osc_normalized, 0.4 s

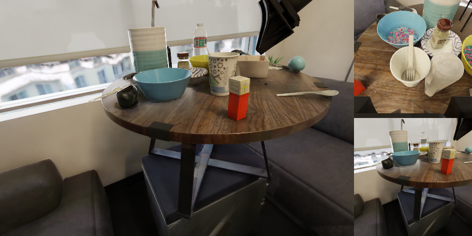R 480 28 124, 56 49 -67, 67 -74 2, 38. Camera 207 493 189, 74 -48 -47, -57 -82 -6

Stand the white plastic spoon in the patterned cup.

[-0.179, -0.148, -0.161, -0.311, 0.326, 0.019, -0.06]
